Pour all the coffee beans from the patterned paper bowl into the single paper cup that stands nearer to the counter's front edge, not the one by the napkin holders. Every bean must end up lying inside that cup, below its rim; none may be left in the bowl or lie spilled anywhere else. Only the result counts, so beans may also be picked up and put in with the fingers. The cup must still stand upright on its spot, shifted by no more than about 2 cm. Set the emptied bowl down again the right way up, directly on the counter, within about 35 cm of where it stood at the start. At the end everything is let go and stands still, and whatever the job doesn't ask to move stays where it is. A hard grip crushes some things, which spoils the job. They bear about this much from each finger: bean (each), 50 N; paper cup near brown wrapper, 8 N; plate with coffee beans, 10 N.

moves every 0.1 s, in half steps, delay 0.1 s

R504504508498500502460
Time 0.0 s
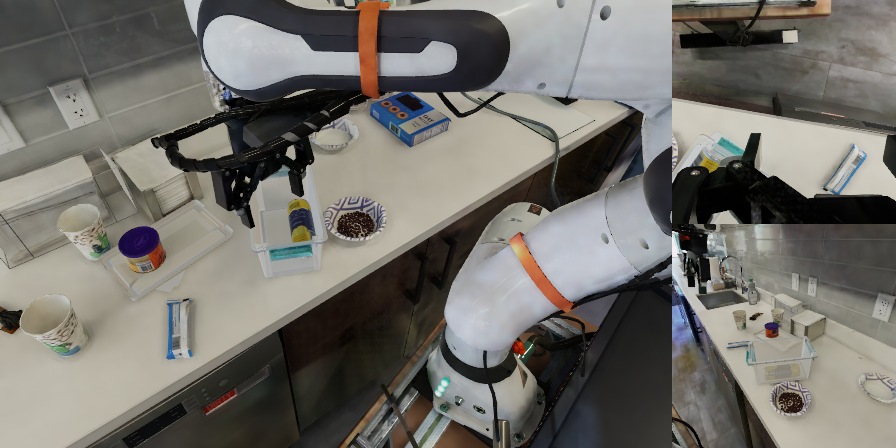C547 R478622366509598485430496429089e582559332

R508508516498500504460
R520518540494498508460
R529528560490496512460
R545542591486496518460
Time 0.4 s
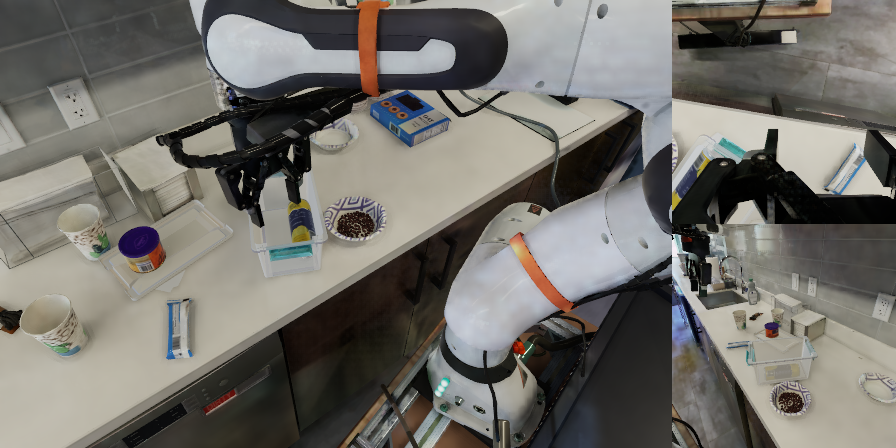C547 R479623369509598483429494429061e582559333

R557552611484496524468
R567560625484496528478
R573564629484494528488
R575566627484494528500
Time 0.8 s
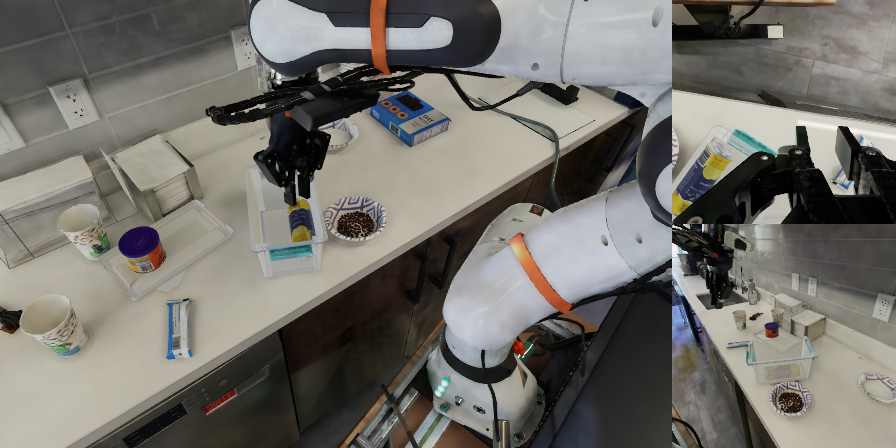C547 R486631385499596473431480430026e584559335

R571568625484494528500
R567570627484494528500
R563574629484492526500
R561578631484492524500
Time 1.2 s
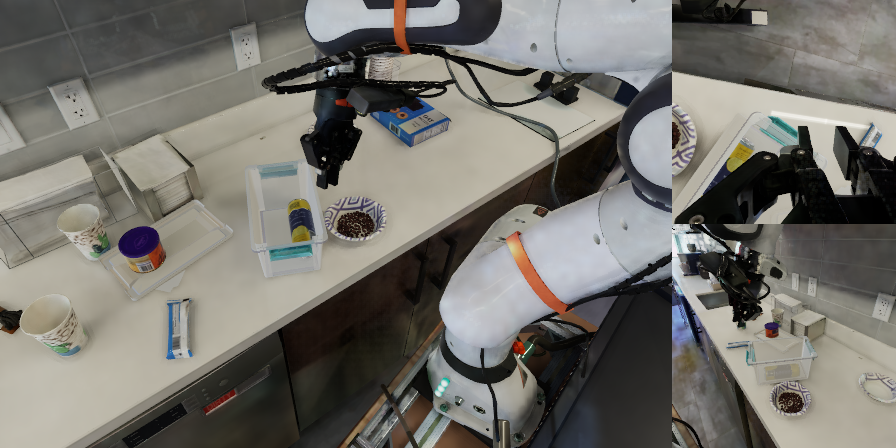C547 R498642406485592463437462432024e583558340

R557578631484494522500
R553576633484494522500
R548574637484494522500
R546576639484494520500
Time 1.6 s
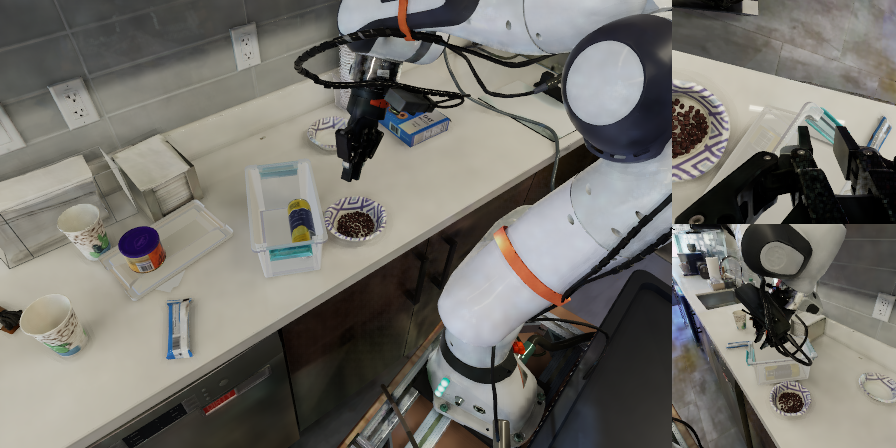C547 R509654423475586456444450434024e574556353

R546578639484494518500
R547582635484494516500
R547584629484494516500
R547588627484492514500
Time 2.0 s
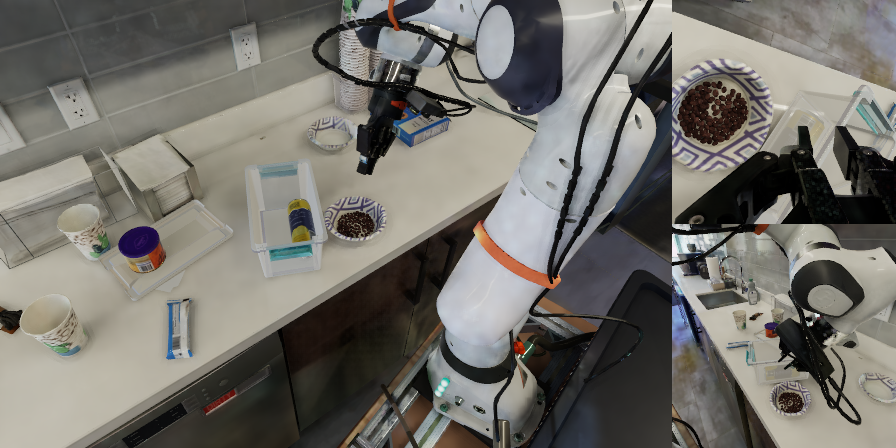C547 R516667441468580450449441437024e559557371

R547592623486492514500
R545600619486492514500
R541606612488492514500
R531602590490494510500
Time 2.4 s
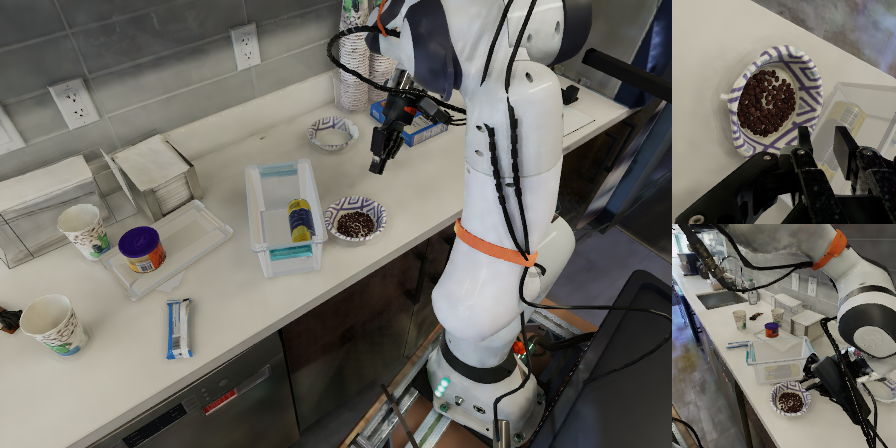C547 R524681456464576446454435440024e545567390

R519598570492494508500
R504572542494494508500
R492546524496496508500
R488518516498498506500
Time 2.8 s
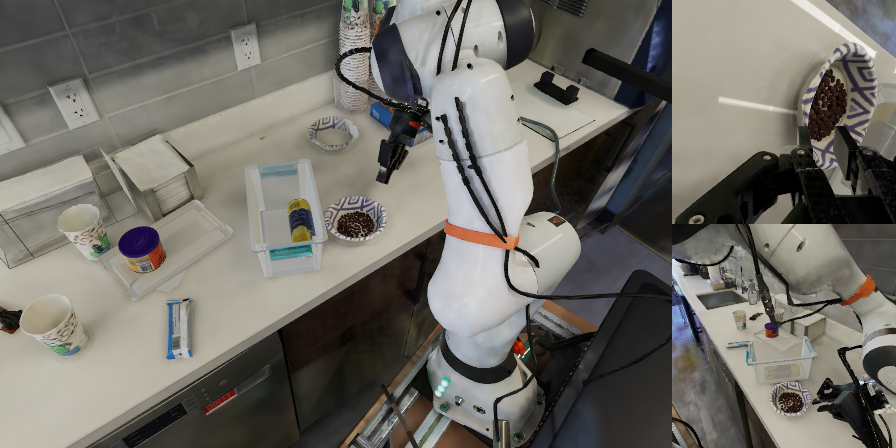C547 R528695463464574443456433441024e539577403

R488498514498498506500
R490488514500500508500
R492486512500500508500
R494486510498500508500
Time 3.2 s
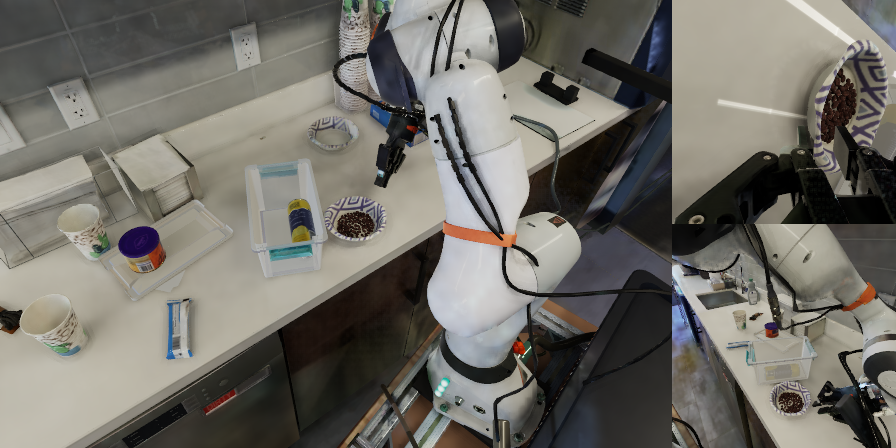C547 R527697463465574442456432441024e538579405

R494488508498500506500
R496490508
R498496506
hold
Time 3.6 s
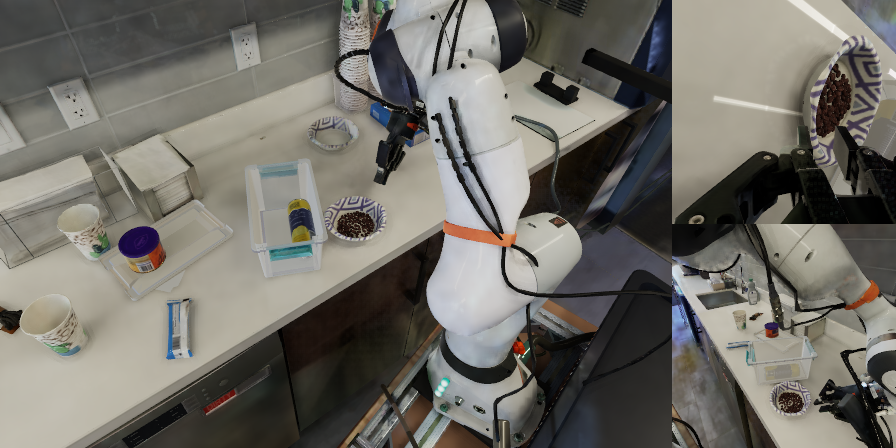C547 R526695464463572442458431441024e539579406

hold
hold
hold
hold
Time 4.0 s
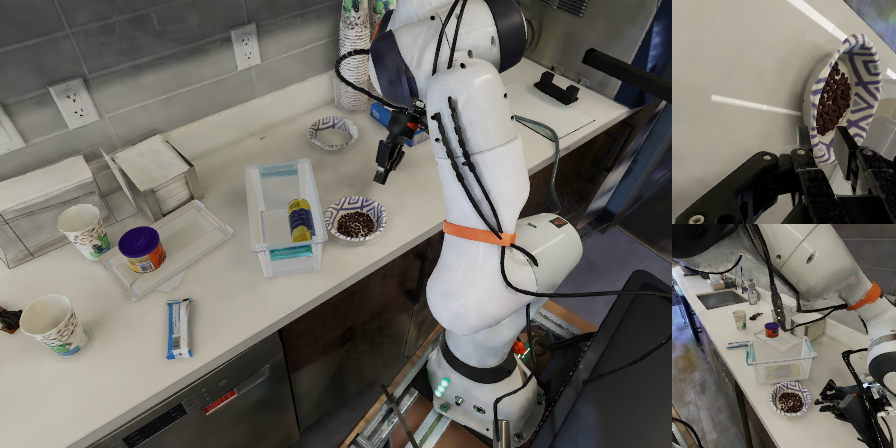C547 R526696464463572441458431441024e539580406

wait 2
R498502494
R494506490
R486516480
R480528468500498500500
R476538460
R476544460
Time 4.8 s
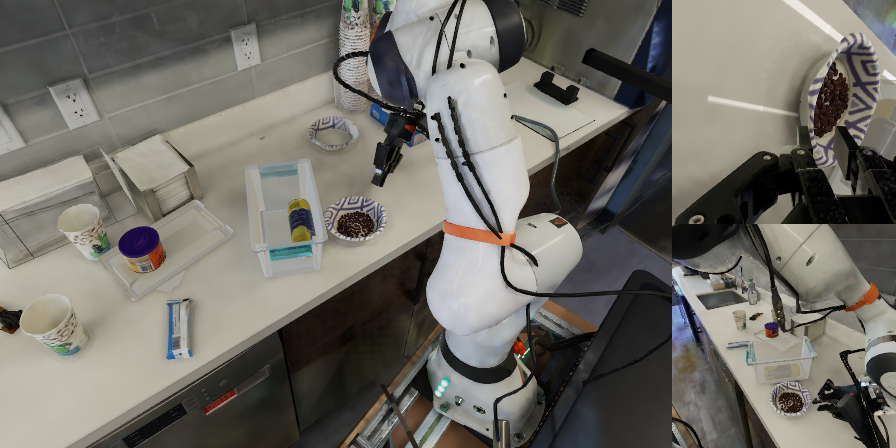C547 R524698462463571440459429442024e538580406

R480544464
R484538468
R488532472506502498500
R490528478506502498500
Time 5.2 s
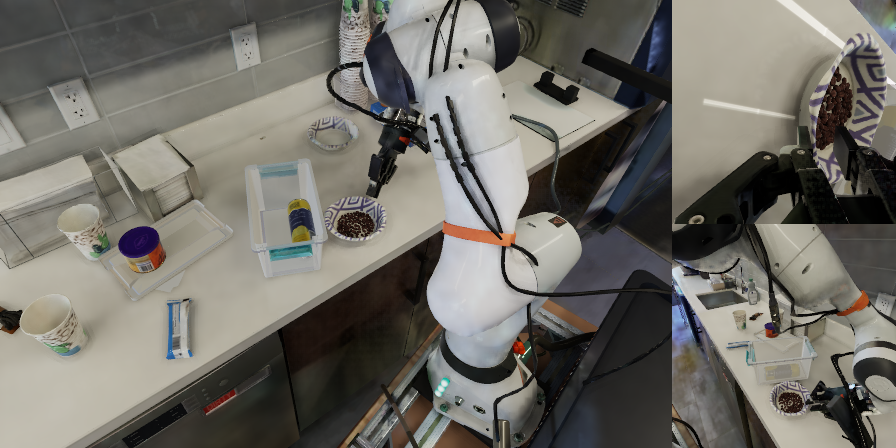C547 R521703458463570439460429443024e537580406

R492524480506502498500
R492520480506500498500
R494516484506500498500
R492516484506500498500
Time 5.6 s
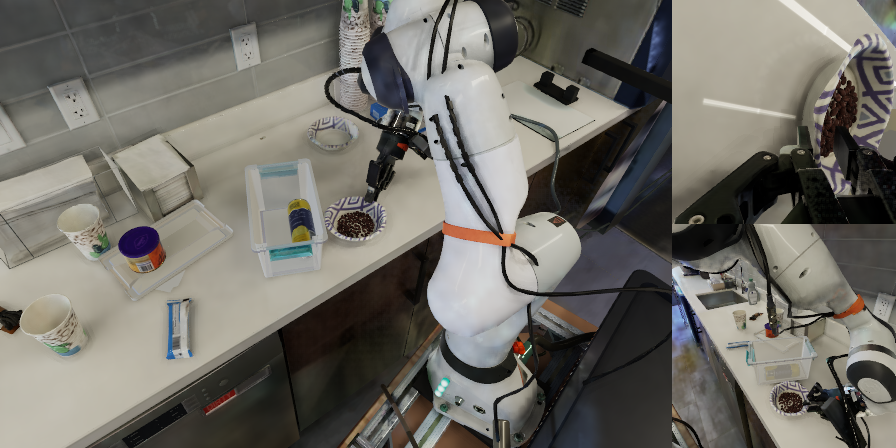C547 R520705456463570439460429442024e536580406

R492516482506502498500
R494514484506502498500
R496512486506502498500
R498508490506500498500
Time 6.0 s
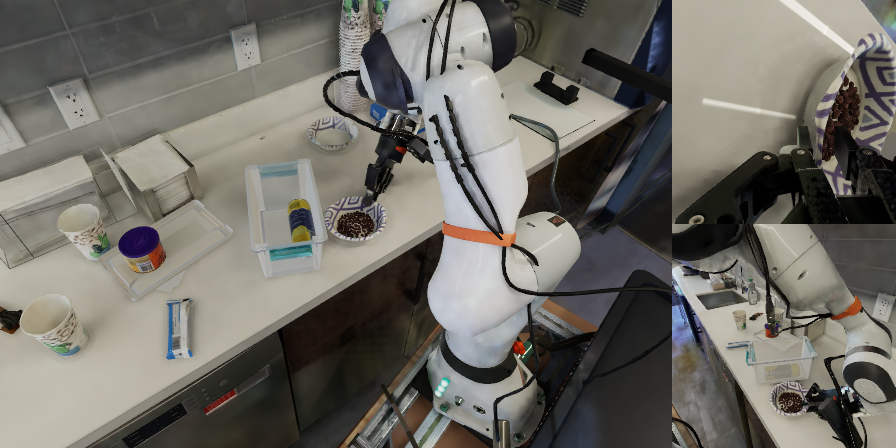C547 R519706455462570440460429442024e536580406

R498506492506500498500
R498504492506500498500
R498504492506500498500
R498502492
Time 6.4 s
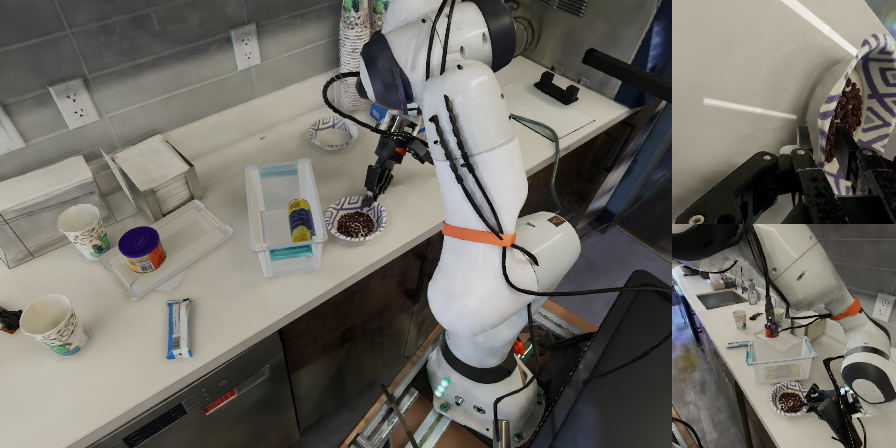C547 R519707455463571440460429442024e536580405

R498498492
R500494494
R502492498
R504494500
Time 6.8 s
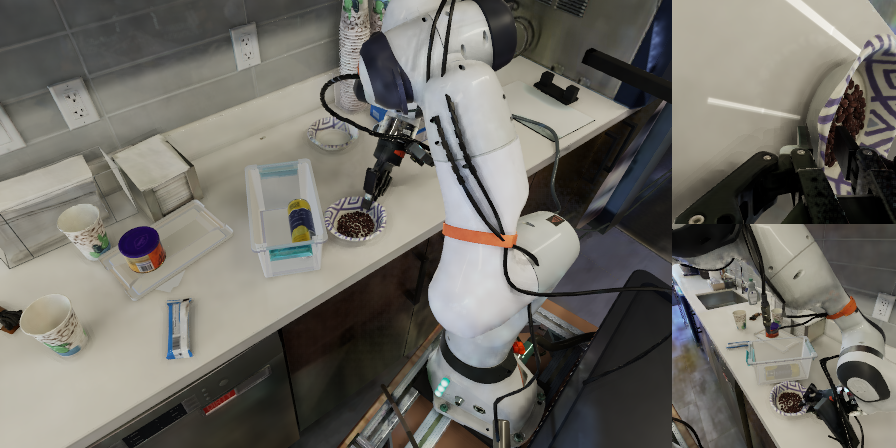C547 R519708453463572441459431441024e535579404

R504498502
hold
R502502502
hold
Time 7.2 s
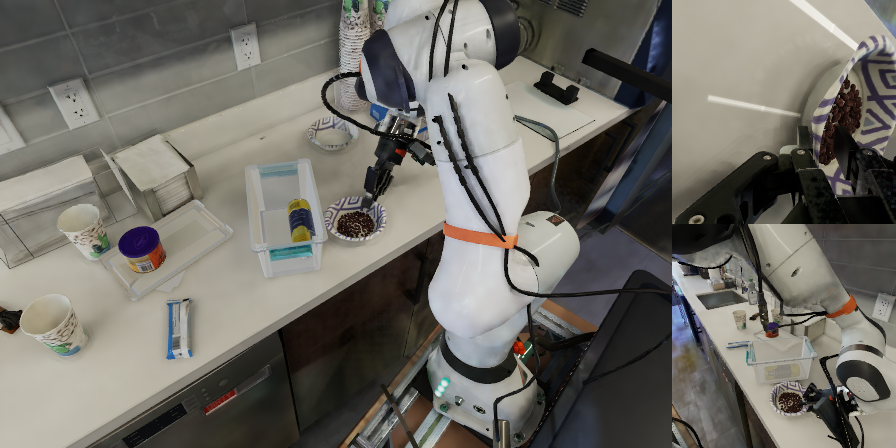C547 R519707453463572442459431440024e536578404

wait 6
R502504500498500498483
R502504500498500498483
R502504500498500498486
R500502502
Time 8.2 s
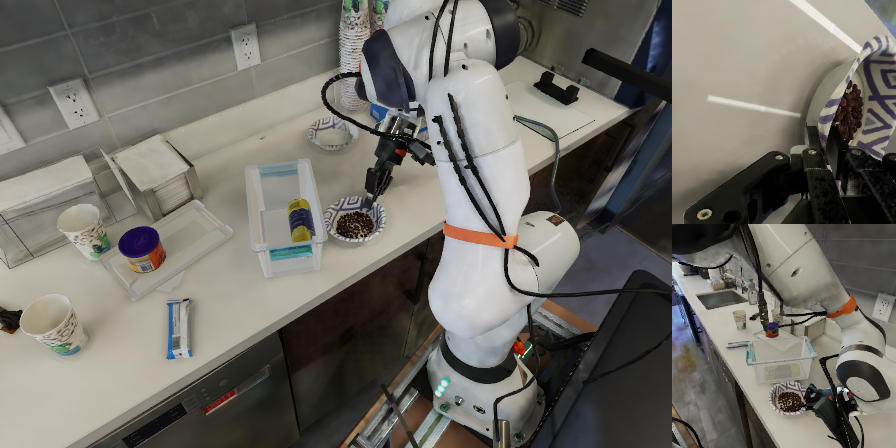C547 R519707453463572442459431441009e536578404

R500502502
hold
hold
hold
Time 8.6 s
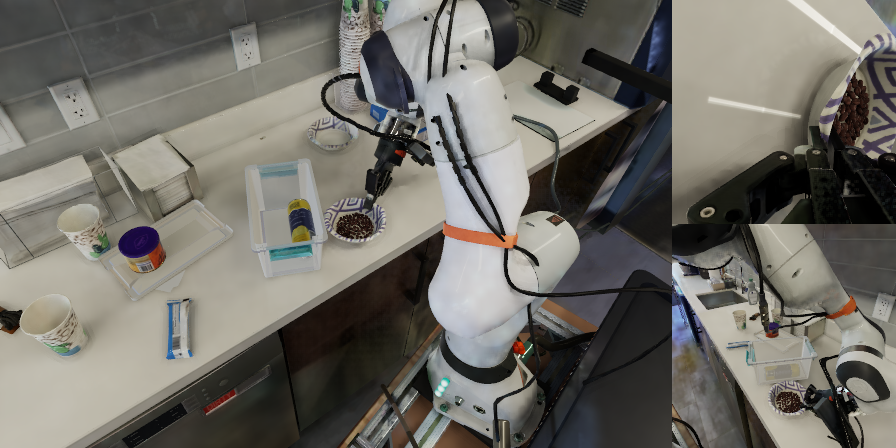C547 R519707453463572441459431441007e535579404

hold
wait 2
R500496498
R500496498
R500490498
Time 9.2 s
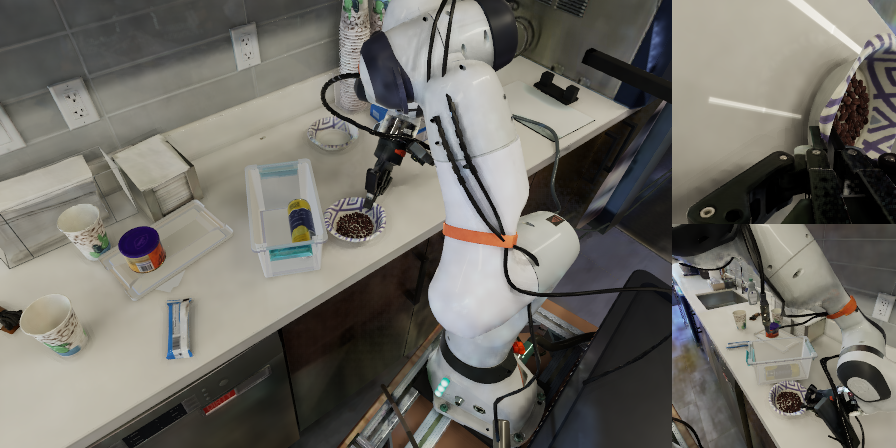C547 R519707454463572441459431441007e535579404

R502486500
R504470504
R508454508
R512442514
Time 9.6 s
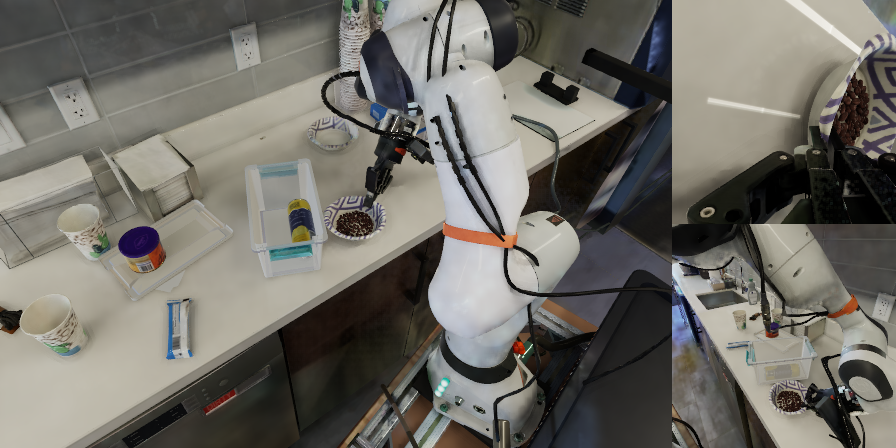C547 R519706454463572441458430441007e536579404

R514434520
R512442516
R512454512
R508470504
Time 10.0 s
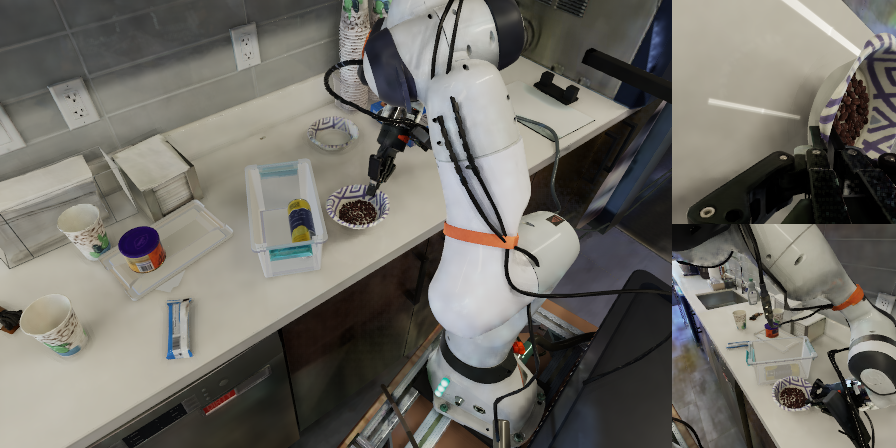C547 R521699458464572441458431441007e537578403

R506480500
R504486496
R504488496
R504488496
R504488496
R502488498
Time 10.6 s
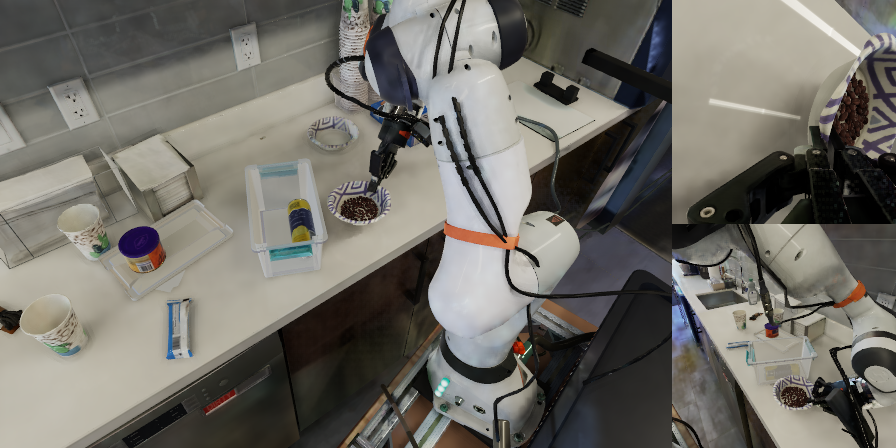C547 R522697458464572441458431441007e538577403

R500490498
R496494496
R496498494
R496502494
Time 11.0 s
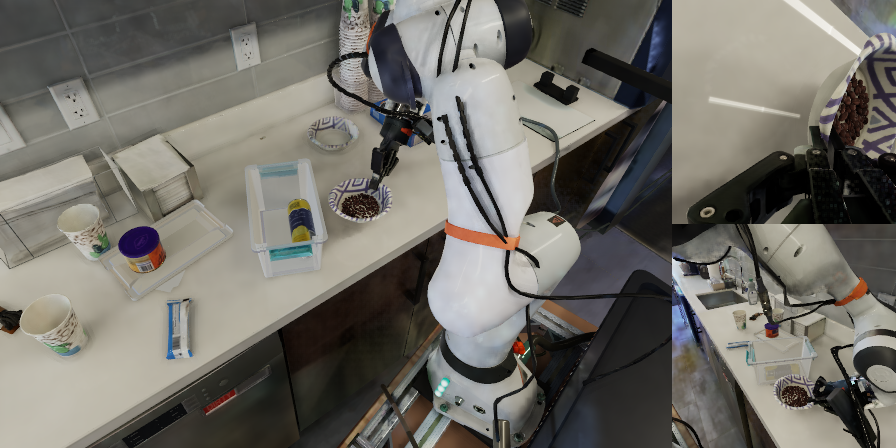C547 R522695459463572441459431441007e539576402

R498504494
R500504496
hold
hold
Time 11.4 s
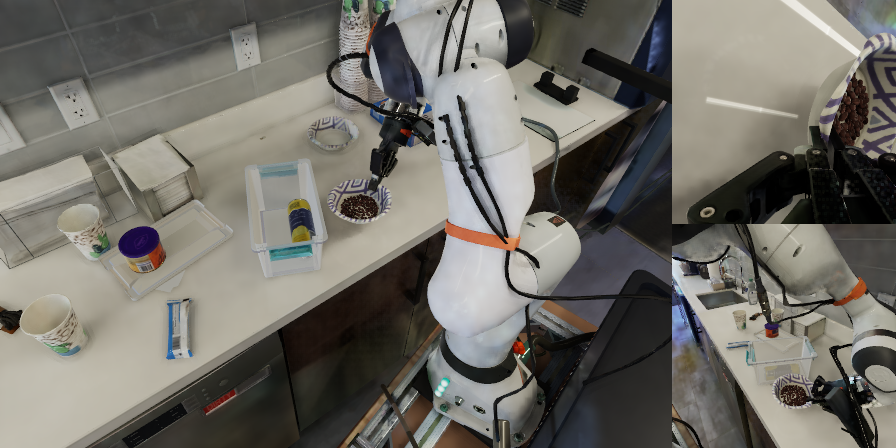C547 R522696457463571441459430442007e539576402

R500502504
R500502504
R500502504
R500502504
R500502504
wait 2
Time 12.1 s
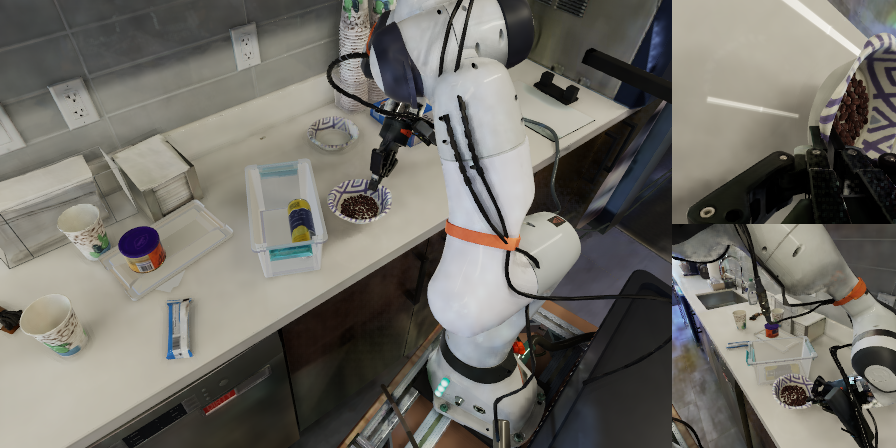C547 R522696458463572441459430441007e539576402

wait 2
R500494502
R502484504
R502460510
R504438514
R500402518500502498500
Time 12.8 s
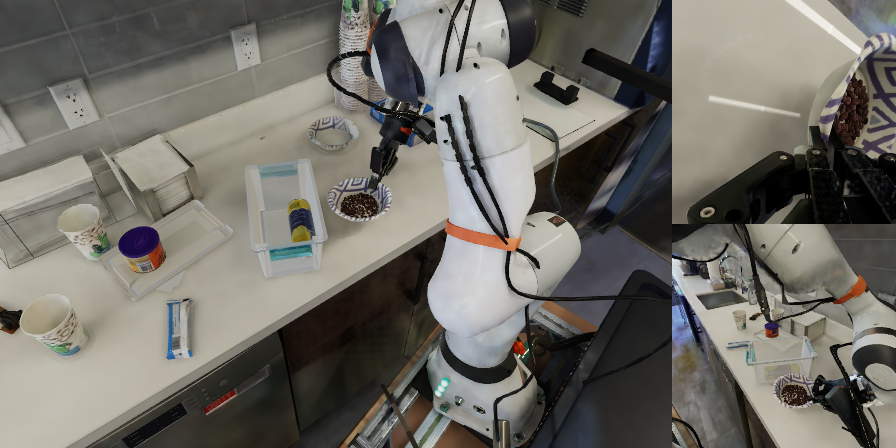C547 R522694458463573442458431441007e540575401

R496374518
R478352508500504498500
R462340496502504498500
R434352469504506496500
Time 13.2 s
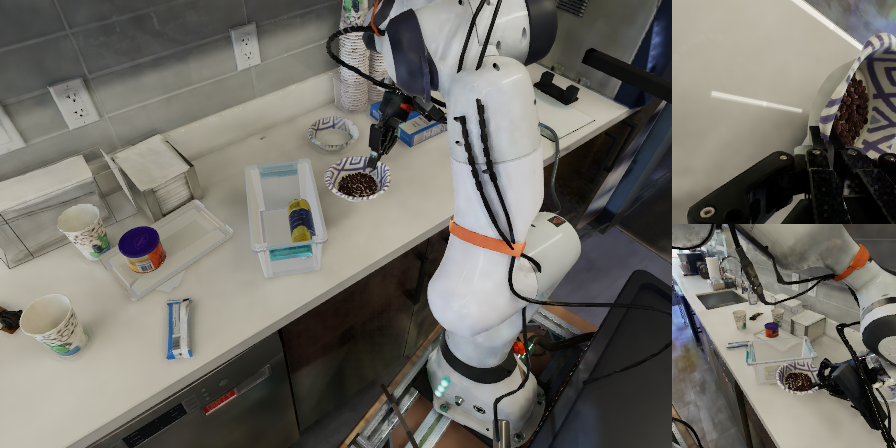C547 R519675462462574444456433440007e544568394

R409368447504506496500
R383400425504506496500
R371426409506508496500
R365454406508508494500
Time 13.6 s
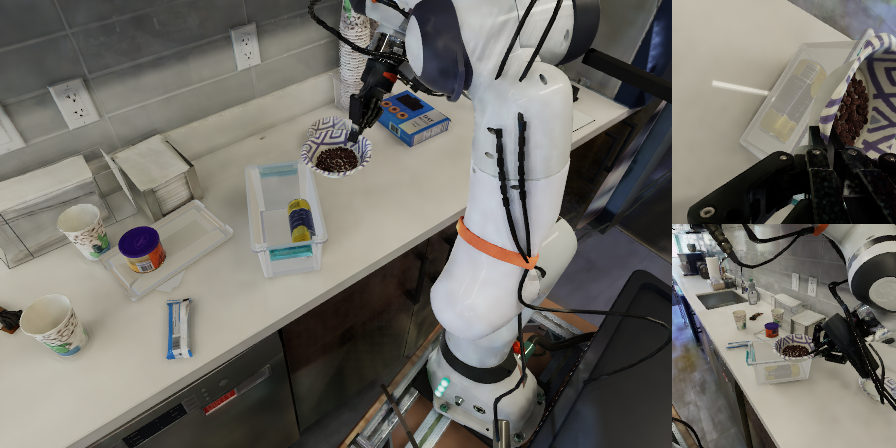C547 R506657457462576448453435440007e549562383

R363470404510510494500
R363482406510510494500
R365488408510510494500
R363496410510512494500
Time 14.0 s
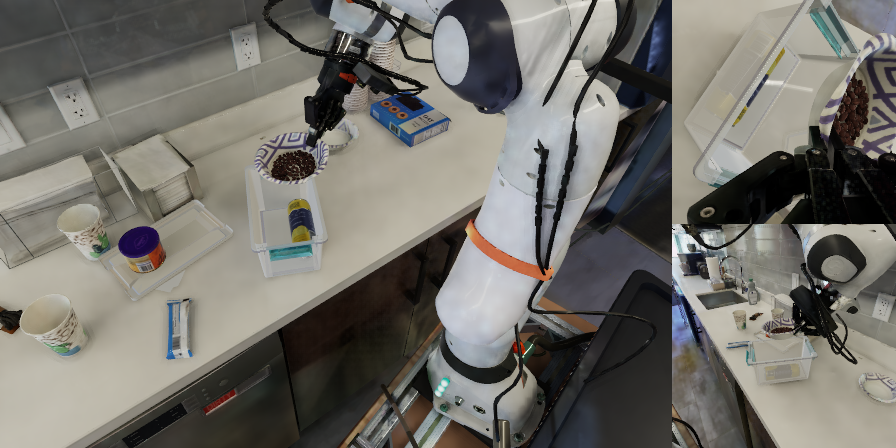C547 R484651444462581454448441438007e553557371

R361500414510512494500
R359506416510512496500
R357510420510512496500
R357514422510512496500
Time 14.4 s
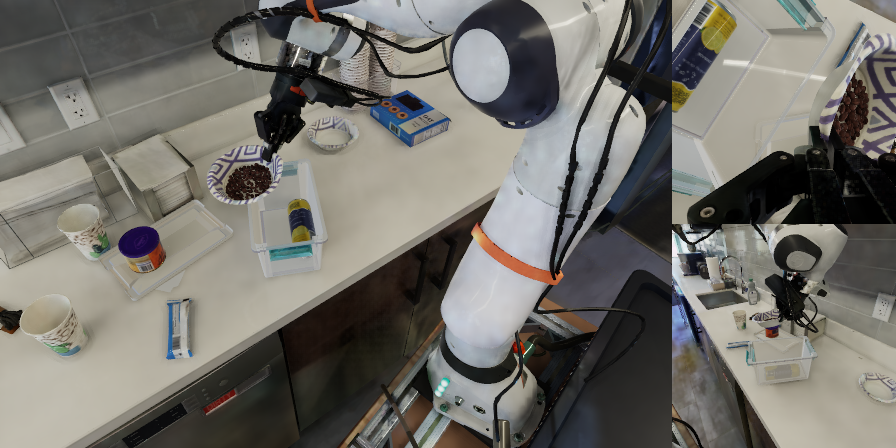C547 R462651431463585463443448436007e554556365

R355516424508512494500
R353522426508512494500
R353528430510512492500
R349538436510512490500
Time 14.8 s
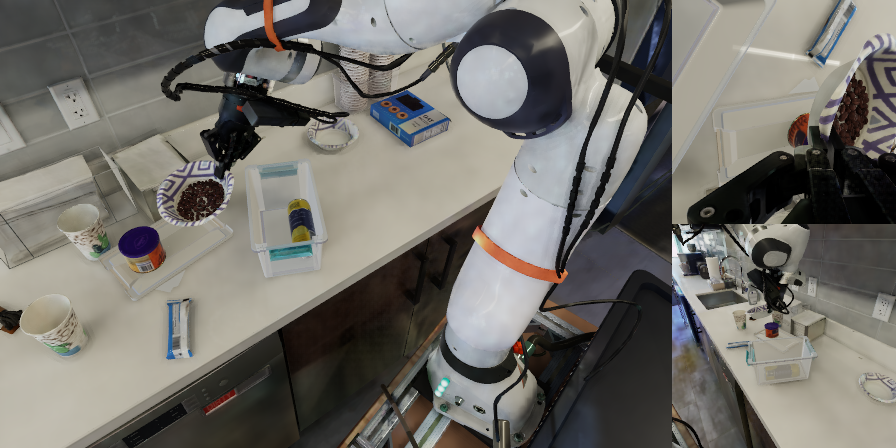C547 R438651417463589472438454437007e549556362

R347542440510510488500
R343546444510510488500
R339550448510510486500
R345554452508508488500
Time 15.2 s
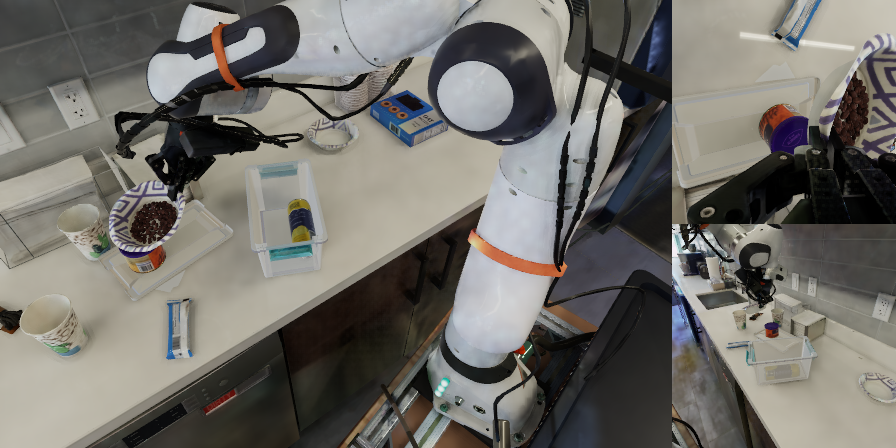C547 R418654406465592481432461437007e540558363

R348556456506506490500
R370556467504504492500
R388554475502504492500
R416548487500502492500
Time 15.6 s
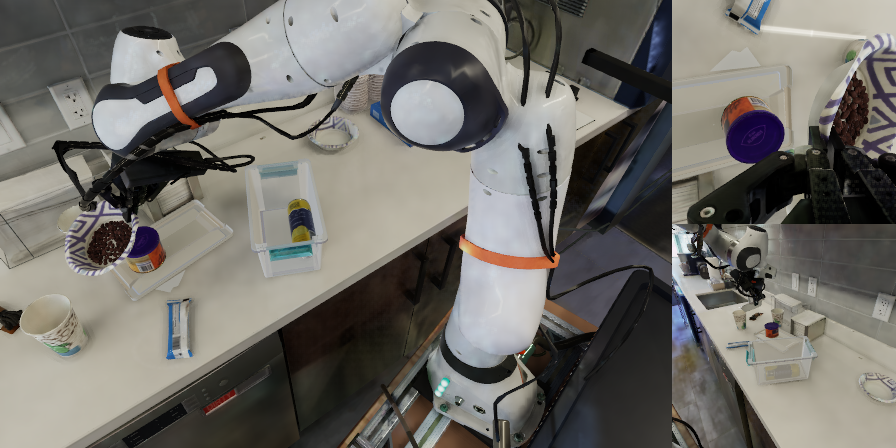C547 R400658397467593486429465438007e528562364

R436542493500500494500
R458534502
R472530504
R482526504
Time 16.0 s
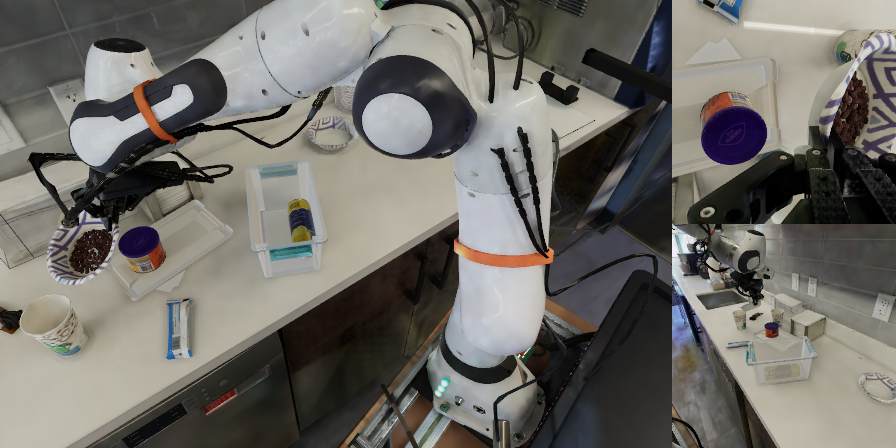C547 R394660396467593486429466438007e522565365

R486526502
R488526502
R488526502
R490524502
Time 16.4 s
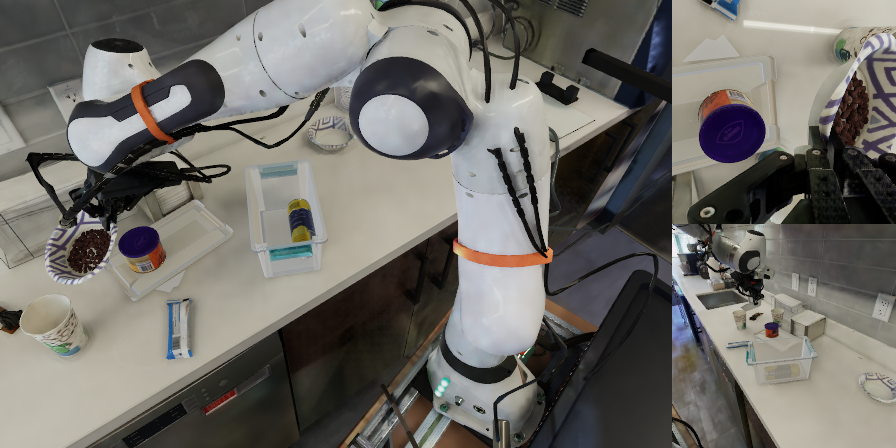C547 R393661396467593486429466438007e521566366

R492518502
R498510502
hold
R504494500
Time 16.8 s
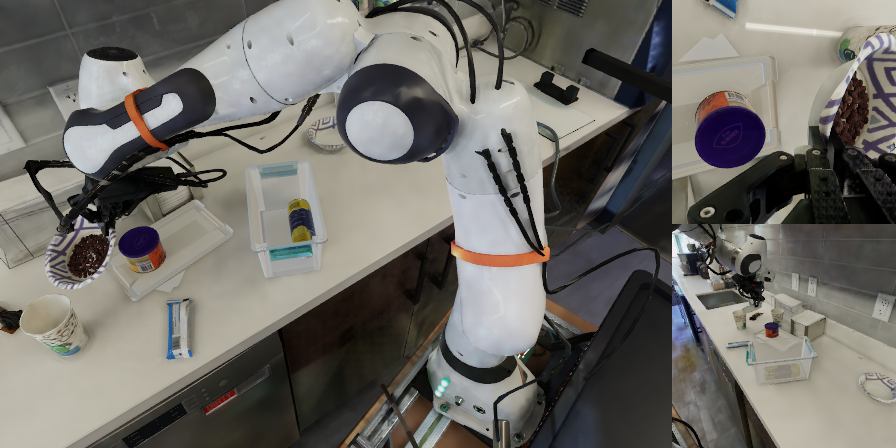C547 R391664397469594486429467438007e519568366

R506492500
R506494498
R506498498
R506500498
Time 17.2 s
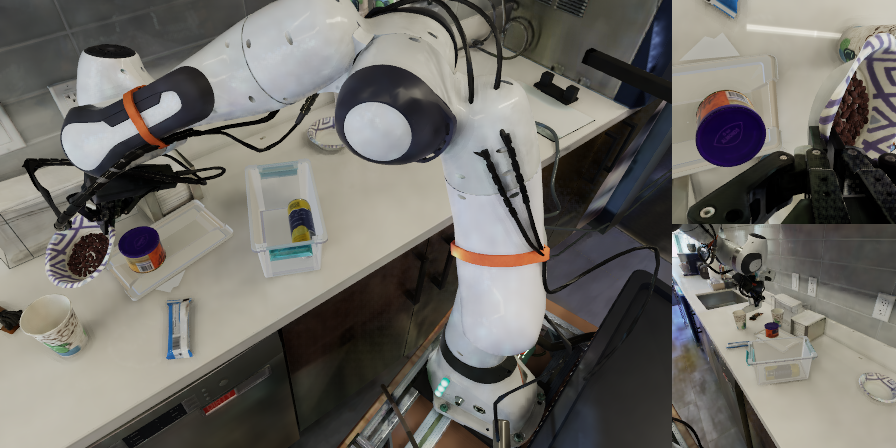C547 R391664397469594486429467438007e518568366

R506500498
R506498498
R506498498
R506500498
R504496496502498498500
R502494494504498496500
R494488490510494492500
R486484488514490490500
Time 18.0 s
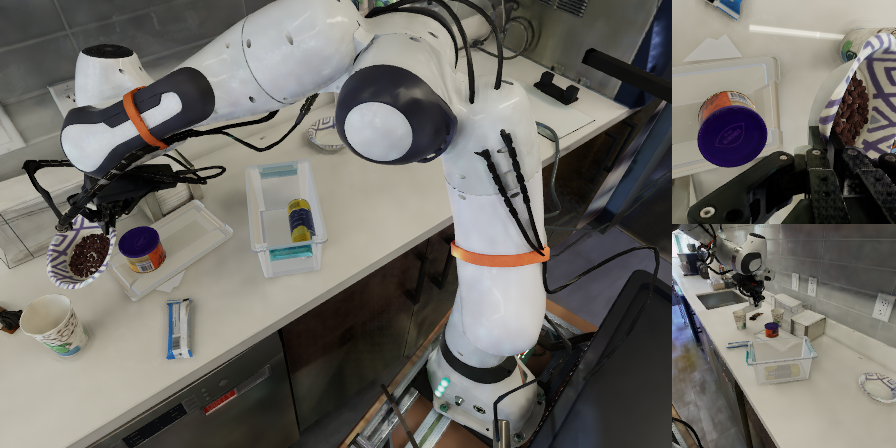C547 R392663397471595487429469437007e518568366

R474478484520486486500
R464476482524482484500
R452480479528482484500
R442486477530480484500
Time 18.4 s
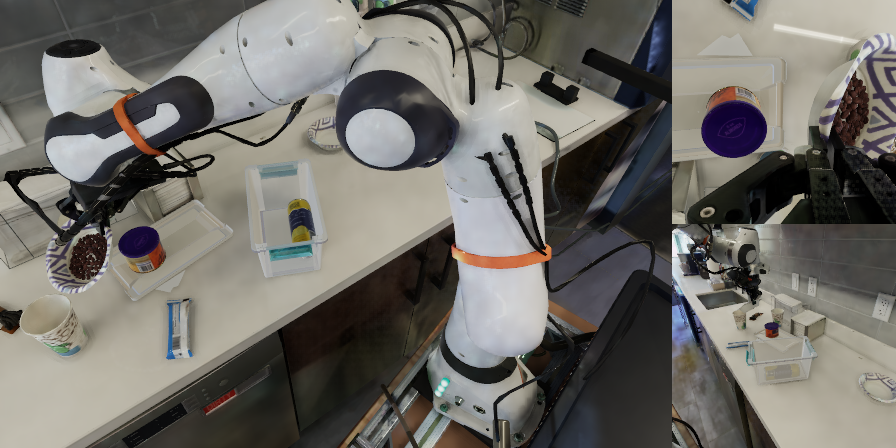C547 R391659393480598497433484428007e516569363

R438494477530480484500
R434498477532480484500
R434500477532482484500
R436500477532482486500
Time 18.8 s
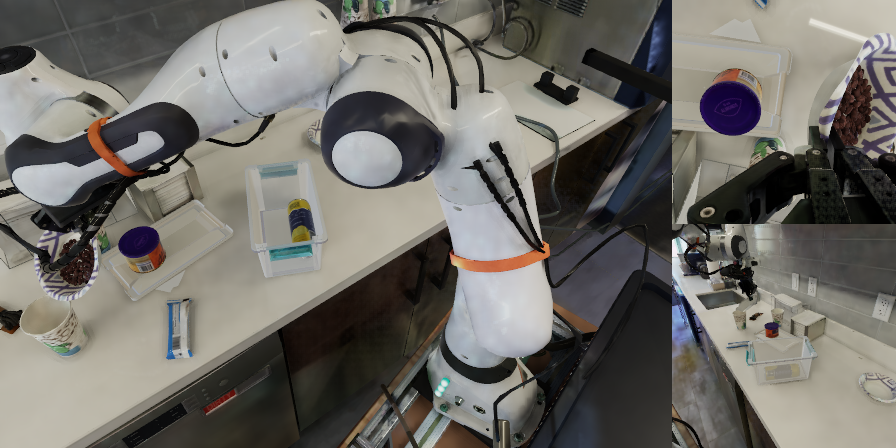C547 R386656388488599512440502420007e511572360

R440500479530482488500
R444502481530482488500
R450502485528484490500
R452504485526484490500
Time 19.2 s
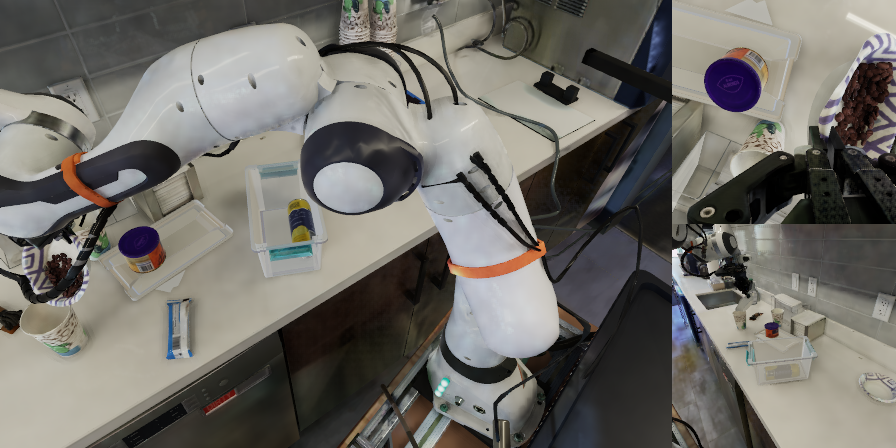C547 R381654384492596527448519417007e505577356

R456506486524484492500
R460506486524486492500
R464506486522486494500
R466506484522486494500
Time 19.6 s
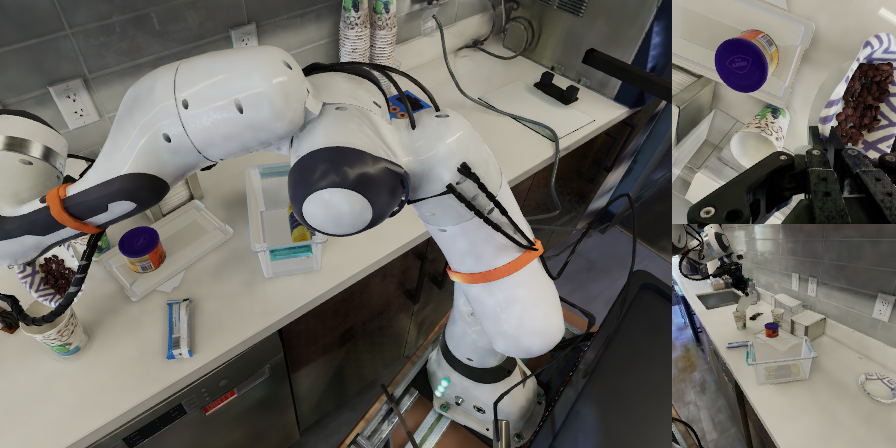C547 R378653382494593537454530416007e502580353

R466506482522486494500
R468506480522486494500
R470508480522486494500
R470508478522486494500
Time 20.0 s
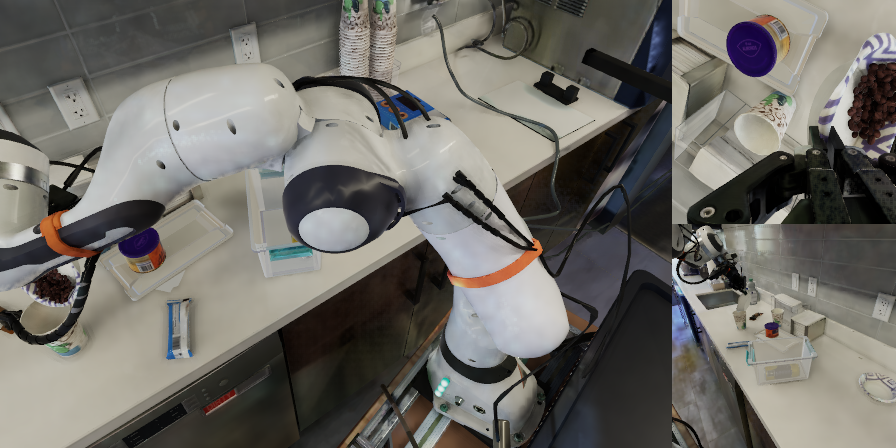C547 R376652380493588547460541418007e500582349

R472508478522488494500
R472508476524488496500
R474510474524490496500
R476510472524490496500
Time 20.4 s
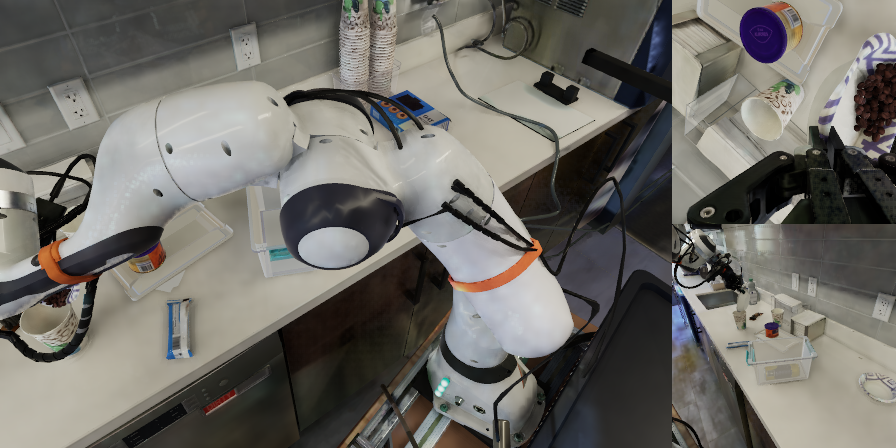C547 R374651377492582557466552421007e498584345

R478512470524492494500
R478512470524494494500
R476512468526494494500
R476514468528494496500
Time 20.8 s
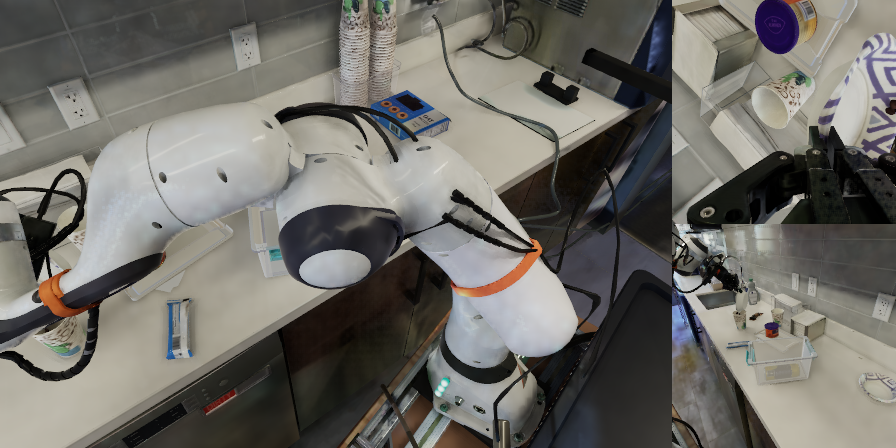C547 R373650373492574567469562428007e497586340

R476516464530496496500
R478518462530496494500
R478518462528498494500
R478520464526498496500
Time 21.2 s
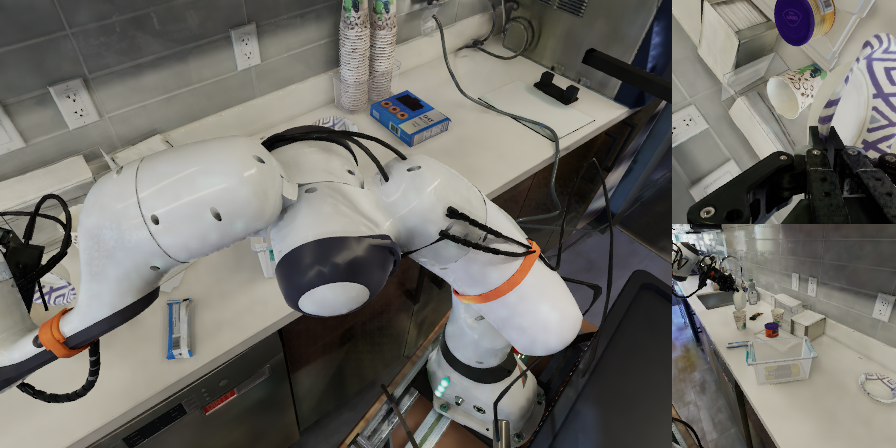C547 R373649369492563577471573438007e496590335

R478520472520498496500
R478520480516498496500
R480520488510498496500
R482520494
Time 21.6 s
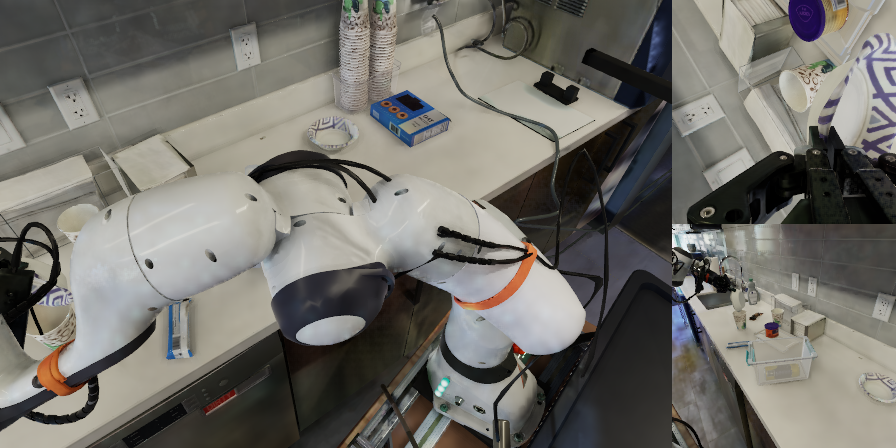C547 R372649365493554584471580447007e493595330

R484522496
R486522496
R486522494
R488522494
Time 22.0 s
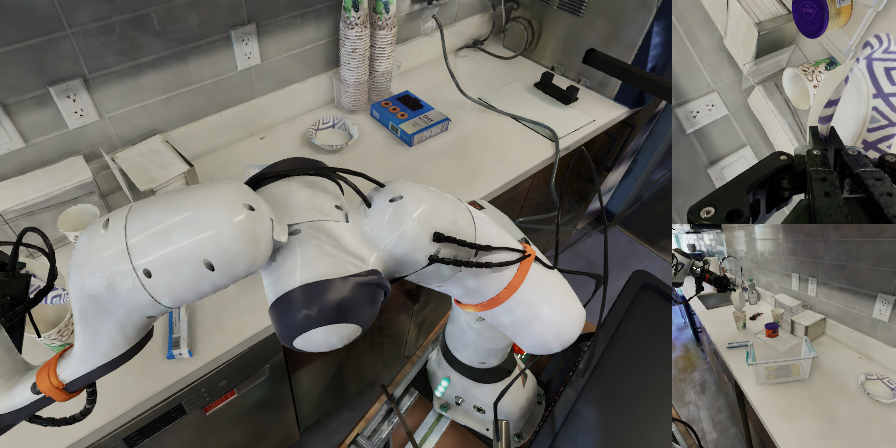C547 R371649365493553585471580448007e493597330

R492516496
R494510498
hold
hold
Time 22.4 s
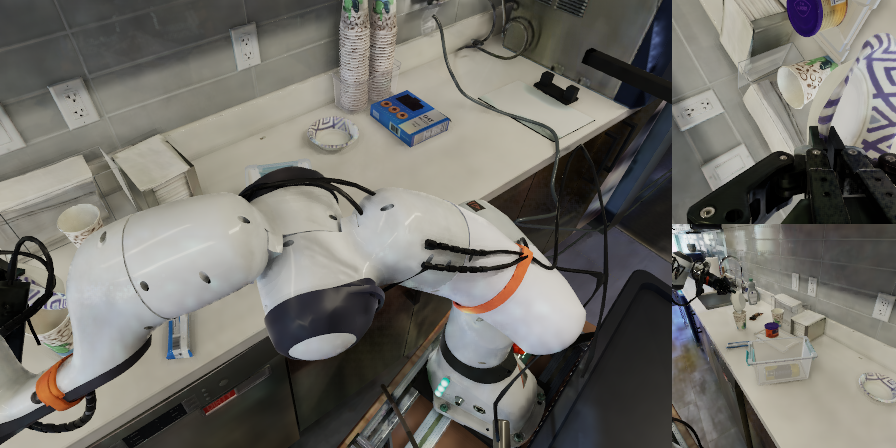C547 R370652364493552585472581448007e491600329

hold
hold
R504502500
R504504498
